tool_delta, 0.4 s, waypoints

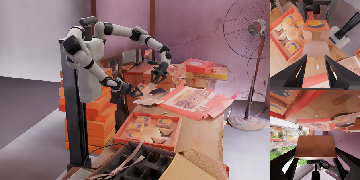R 18 633 1687, 77 47 43, -52 7 85, 79. L 126 585 1756, -49 78 -38, -52 9 85, 49. Camera 824, 0 34 94, 100 0 0

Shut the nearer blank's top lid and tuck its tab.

R498501500500499500497 L502501512499501500499
